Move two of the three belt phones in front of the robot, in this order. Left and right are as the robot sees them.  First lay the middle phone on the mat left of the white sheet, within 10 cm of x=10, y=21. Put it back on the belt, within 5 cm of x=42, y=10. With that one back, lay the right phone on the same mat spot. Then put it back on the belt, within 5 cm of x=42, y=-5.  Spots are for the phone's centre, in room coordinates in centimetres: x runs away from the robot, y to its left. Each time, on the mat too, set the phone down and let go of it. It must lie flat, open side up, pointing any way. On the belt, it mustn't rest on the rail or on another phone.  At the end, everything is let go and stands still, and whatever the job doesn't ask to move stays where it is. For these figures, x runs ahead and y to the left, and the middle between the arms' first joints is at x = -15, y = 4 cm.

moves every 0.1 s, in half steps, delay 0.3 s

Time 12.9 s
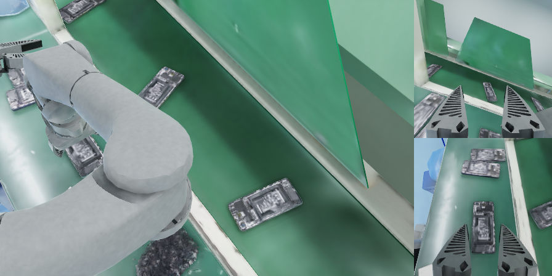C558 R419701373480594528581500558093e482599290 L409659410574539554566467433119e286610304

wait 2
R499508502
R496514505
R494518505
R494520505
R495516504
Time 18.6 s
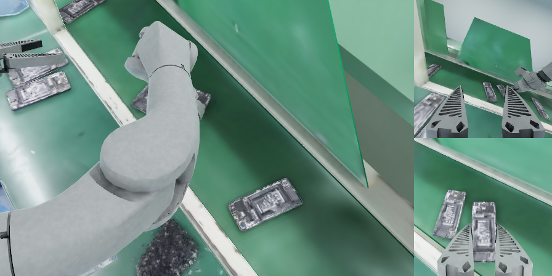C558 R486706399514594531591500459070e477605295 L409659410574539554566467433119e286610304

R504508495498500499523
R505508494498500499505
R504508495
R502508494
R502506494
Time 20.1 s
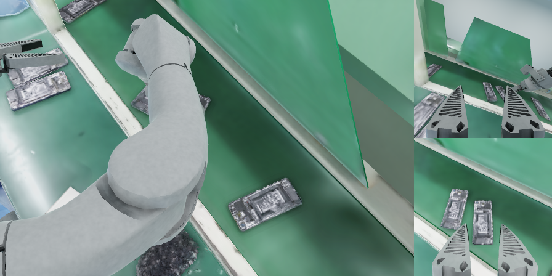C558 R484695394514594531591499459094e481602290 L409659410574539554566467433119e286610304

R500492503
R500492503
R500496503
hold
hold
hold
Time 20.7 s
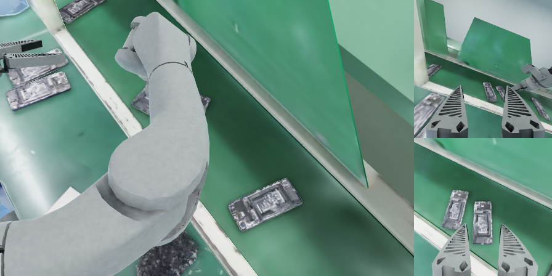C558 R484695394514594531591500459094e482601289 L409659410574539554566467433119e286610304

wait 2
R509498487500504500500
R519498474500508500500
R535500459501516498500
R542502446500520500500
R543506437500520500500e522480442
R546506437500520500500e522474442
R551494443503522500500
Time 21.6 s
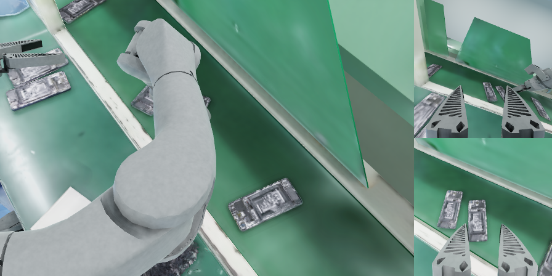C558 R489694387517594530587499451094e484600282 L409659410574539554566467433119e286610304

R551496440501522498500
R547504435498522499500
R544508436499520502500e509476450
R543510435499520502500e509472450
R553492444501520498500
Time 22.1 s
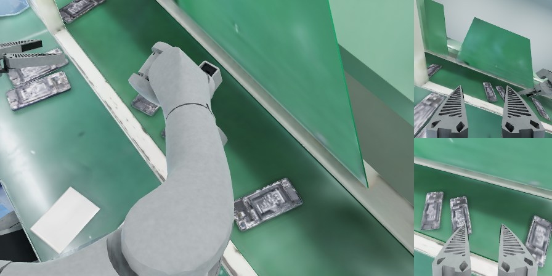C558 R499693374522594527578500438094e487597270 L409659410574539554566467433119e286610304

R551496440501520498500
R547504435500522500500
R545506434500522500500e498480454
R545506434498522499500e499478457
R550496445501520498500
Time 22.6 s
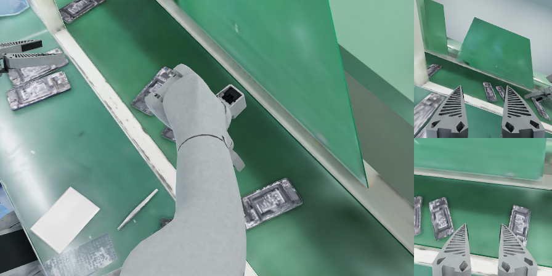C558 R511694357526594523566500425094e488594258 L409659410574539554566467433119e286610304

R548504441501520498500
R543514440500520500500
R540516448500518500500e496488475
R531518458499514502500e499484484
R531508481501510498500
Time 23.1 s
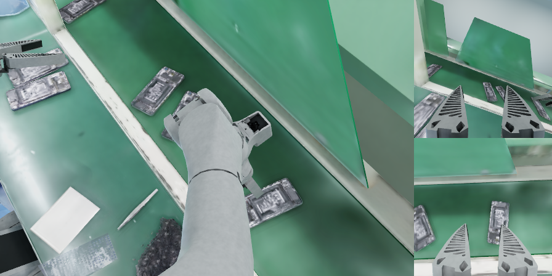C558 R522695343530594518552500415094e488591249 L409659410574539554566467433119e286610304

R526514484501508498500
R519520481
R514522481498504499500
R512520484e504488505
R508516489e505482506
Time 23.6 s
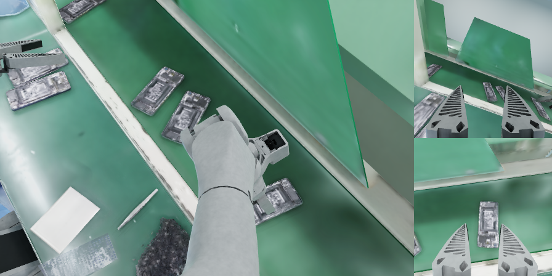C558 R528698337531594516545501411094e487589246 L409659410574539554566467433119e286610304

R511498505
R506504505
R503514500
R504516498
R502518497e505490511
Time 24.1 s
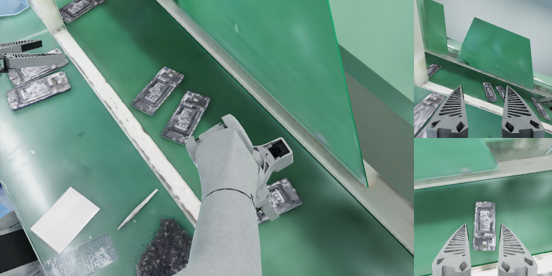C558 R530701335531594515544500410094e488588246 L409659410574539554566467433119e286610304

R501516496e505484511
R506498505
R505496504
hold
R500504497
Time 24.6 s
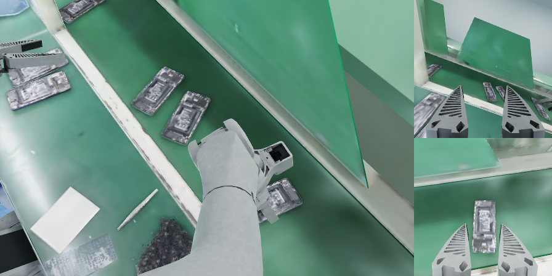C558 R530703335531594515544500410094e488587248 L409659410574539554566467433119e286610304

R500504497
hold
hold
hold
R503510500500504500500
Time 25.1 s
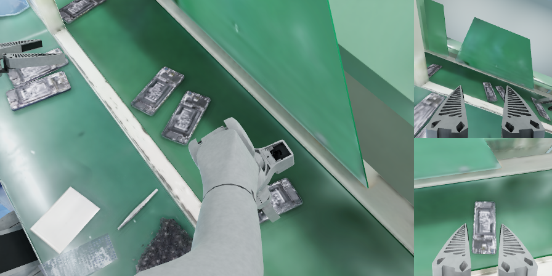C558 R531703335531594515544500410094e488586248 L409659410574539554566467433119e286610304

R506516499
R504520498
R501518498499502502500
R501514498
R502512501e503492510
R502512501e503490510
R508504506
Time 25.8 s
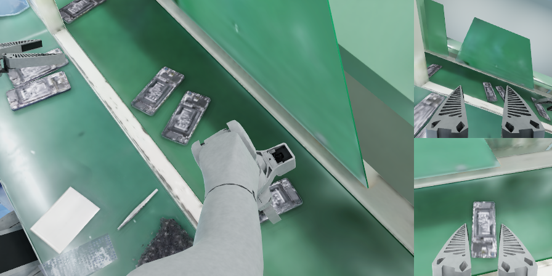C558 R532706335532594514541499409094e488587250 L409659410574539554566467433119e286610304

R506504505
R502504501
R498504499
R498504496
R498504496
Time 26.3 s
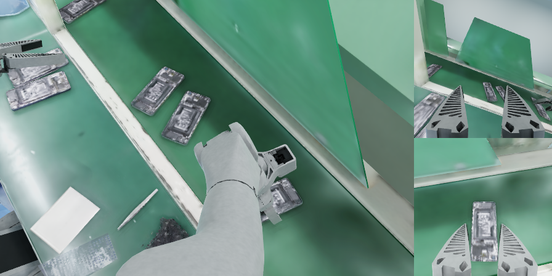C558 R533708336531594514541500409094e489587252 L409659410574539554566467433119e286610304

R498504496
R500504497
hold
hold
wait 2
R500500500500500500460
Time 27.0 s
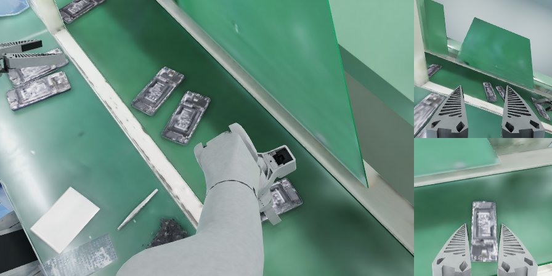C558 R533709336531594514541500409094e489587252 L409659410574539554566467433119e286610304

R500500500500500500460
R500500500500500500460
R499500502500500500466
R499500502500500500466
R500500500500500500466
R499484502
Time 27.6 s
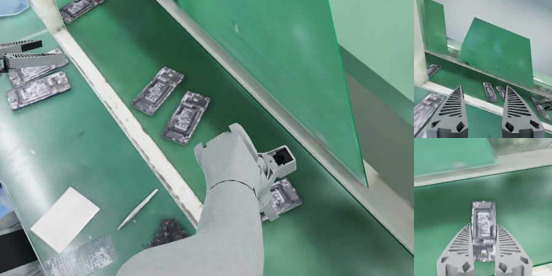C558 R533709336531594514541500409071e489587251 L409659410574539554566467433119e286610304

R496470502
R492448504
R490436507
R489440512
R487450511
R491470509
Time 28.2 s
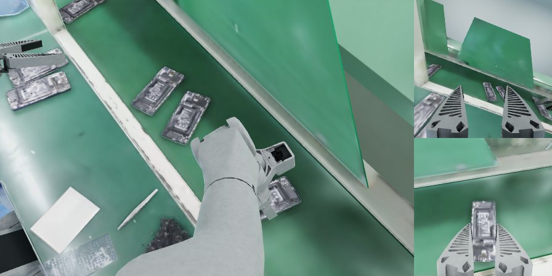C558 R531703335531594513541499409071e489585250 L409659410574539554566467433119e286610304

R501484508e502482501
R505490506e502484504
R507488507
R505490506
R503494502
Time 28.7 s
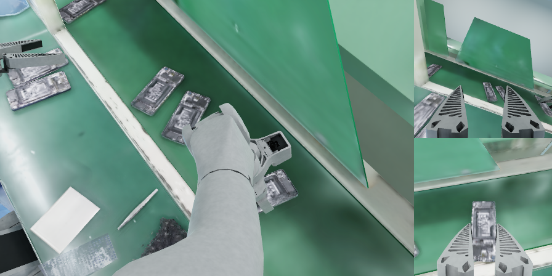C558 R528697336531594513541499409071e489581249 L409659410574539554566467433119e286610304

R503494502
R502496501
hold
hold
hold
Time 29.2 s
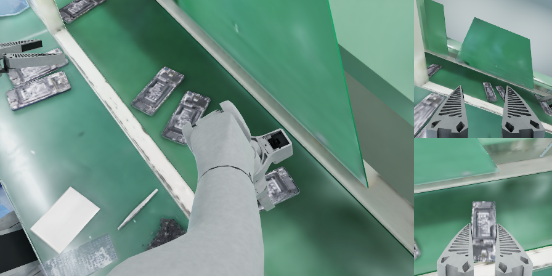C558 R529696337531594514541500409071e489580249 L409659410574539554566467433119e286610304

hold
R485500504500494500490
R469500509500486500490
R453500518500476500490
R438500521500468500490
R429500523500466500490
R429498523500468500490e500482503
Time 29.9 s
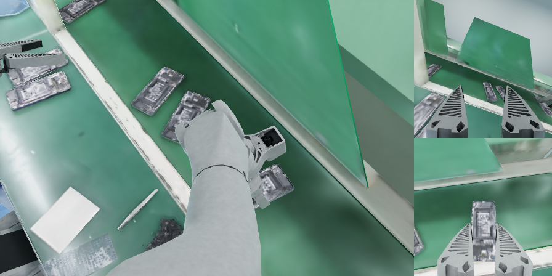C558 R523696339530594516549500413071e489579249 L409659410574539554566467433119e286610304

R431498524500468500490e503482507
R432494530501466498490
R430498526500466500490
R428502522500466500490
R429500523500464500490
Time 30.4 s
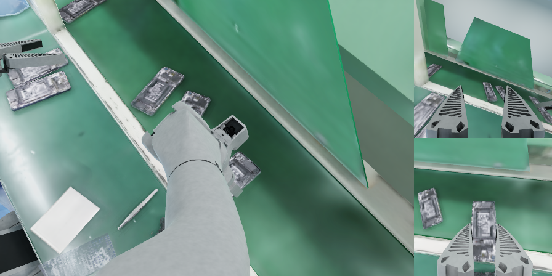C558 R507695344525594524569500428071e489576249 L409659410574539554566467433119e286610304

R428500522500466500490
R429500523498466499490
R426500523498466499490
R427498526500466500490
R427498526500466500490e502508524
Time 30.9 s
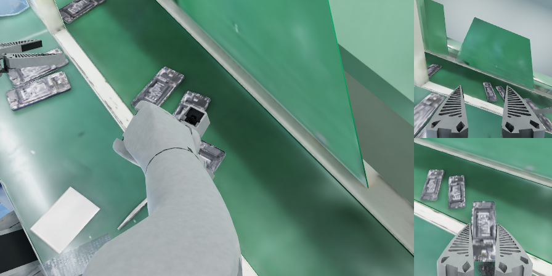C558 R488695351516594530588500453071e490575253 L409659410574539554566467433119e286610304

R428498524500464500490e503512527
R424506519499466502490
R423504521499466502490
R425502522500466500490
R425502522500466500490
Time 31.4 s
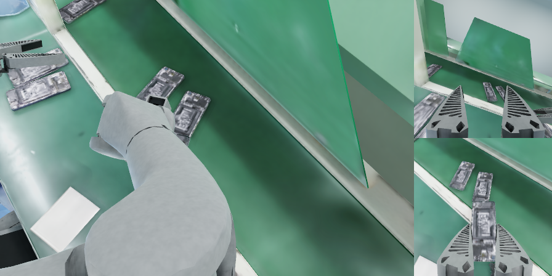C558 R471695357507594534598500480071e490575260 L409659410574539554566467433119e286610304

R423502521500464500490
R423502521498464499490
R423502521498466499490e496516546
R426504523500466500490e494520545
R427510516499466502490
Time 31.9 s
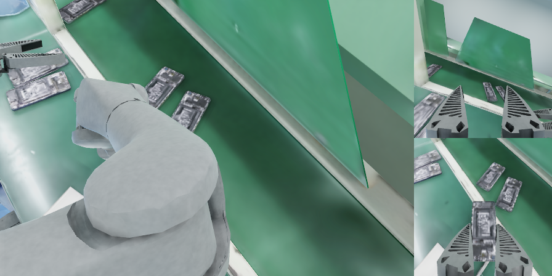C558 R453694363497594534600500509071e490574270 L409659410574539554566467433119e286610304

R427506519499466502490
R428506522498468499490
R429510523498468499490
R428514522500466500490e481524553
R432522520500466500490e479532549
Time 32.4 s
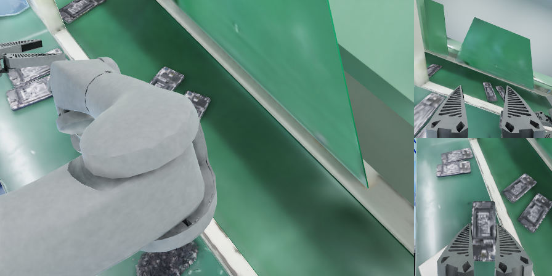C558 R435695369488594532593500536071e488577283 L409659410574539554566467433119e286610304

R432532515497470500490
R450538511500482500490
R467542508500494500490
R483534503
R492524501
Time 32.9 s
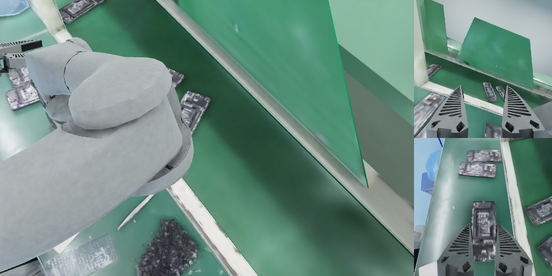C558 R420700374480594528582500558071e483581294 L409659410574539554566467433119e286610304

R499512502500498500525
R500506500500500500525
R498504499500500500523
R498504499
R497504498
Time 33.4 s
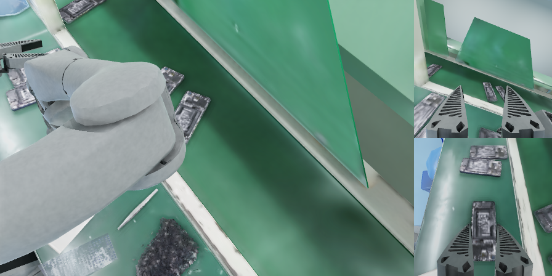C558 R418705374480594528581500558091e482585297 L409659410574539554566467433119e286610304

R497504498
hold
R502490497
R505478494
R511460488e512482479
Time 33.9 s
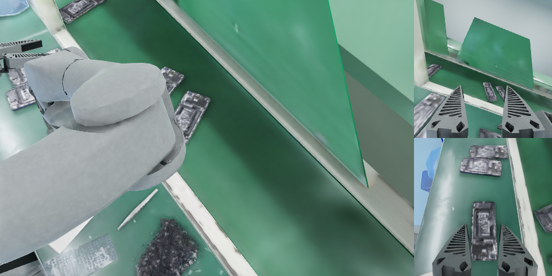C558 R417705374480594528581500558094e482585296 L409659410574539554566467433119e286610304

R517446487e516476472
R517458487
R513470492
R507492497
R502508504
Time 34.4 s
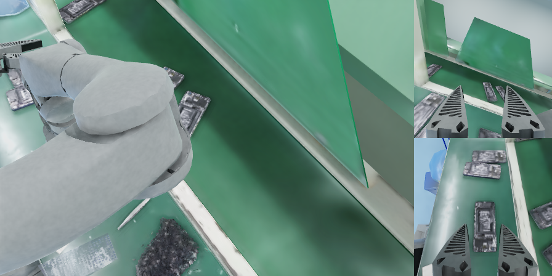C558 R419698372480594528581500558094e483582294 L409659410574539554566467433119e286610304

R501516506
R498516506
R496514505
R498512503
R499510504
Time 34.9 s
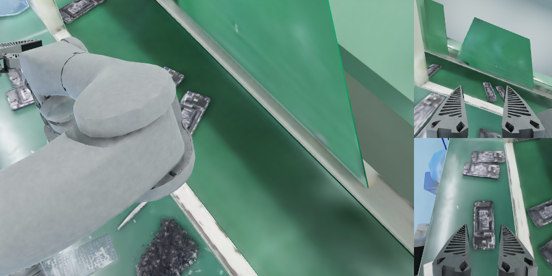C558 R419698371480594528581500558094e484582293 L409659410574539554566467433119e286610304

R500506503
R500508503
R499510504
R499508504
R502504504
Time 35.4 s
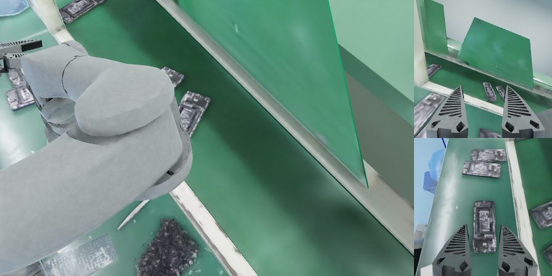C558 R419700372480594527581500558094e483584294 L409659410574539554566467433119e286610304

R503502502
hold
hold
hold
R500508503
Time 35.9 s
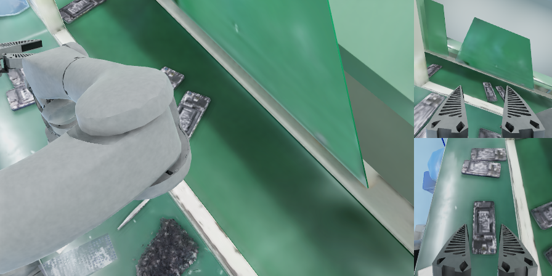C558 R419701373480594528581500558094e483584295 L409659410574539554566467433119e286610304

R498514506
R496518505
R494520505
R495516504
R496510502
R497506500500500500460
R497502500500500500460
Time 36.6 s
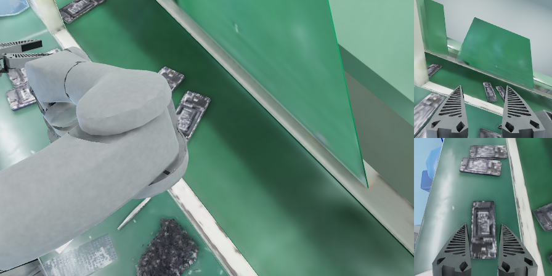C558 R418705374480594528581500558094e482587296 L409659410574539554566467433119e286610304

R500500500500500500461
R500500500500500500466
R500500500500500500466
R500500500500500500466
R502484501
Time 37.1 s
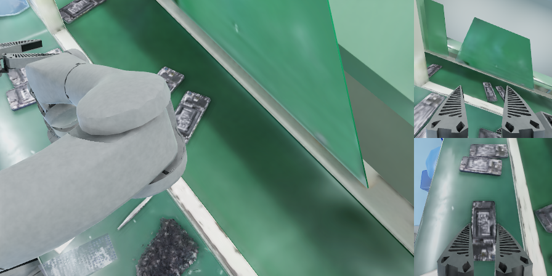C558 R418706374480594528581500558070e482587296 L409659410574539554566467433119e286610304

R503470500
R510450500
R519440501
R523446502e511474481
R524454500e511482481
R515476496
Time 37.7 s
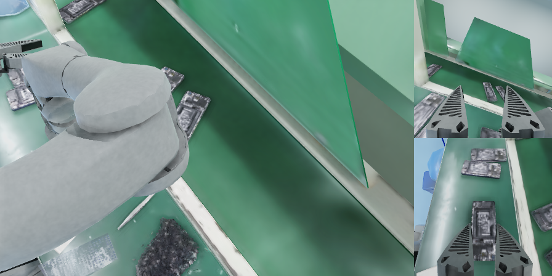C558 R418700374480594528581500558070e482584295 L409659410574539554566467433119e286610304

R507488500
R502494501
R502494501
R502494501
R502496501
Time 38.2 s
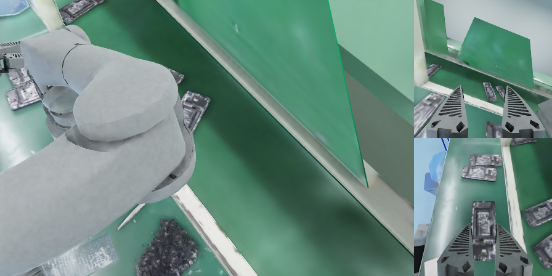C558 R422694374480594528581500558070e484581293 L409659410574539554566467433119e286610304

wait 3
R514498501500504500490
R528498498500508500490
R551500498500512500490
R565502495500516500490
R574504497501520498490
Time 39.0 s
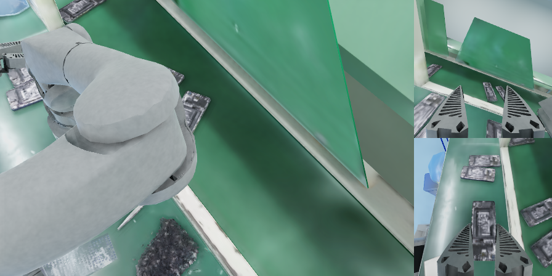C558 R424692374481594528583500556070e485580290 L409659410574539554566467433119e286610304

R574502500501520498490
R573502498500520500490
R574502497500518500490e509516460
R574502497500518500490e509518460
R572508493500520500490
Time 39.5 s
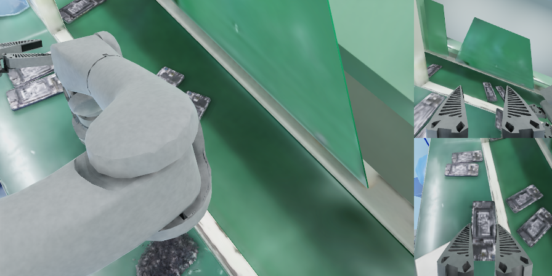C558 R441693373486594531590499543070e488580282 L409659410574539554566467433119e286610304

R571506494500520500490
R571504497500518500490
R571504494499518502490
R574506494500520500490
R576504494501520498490
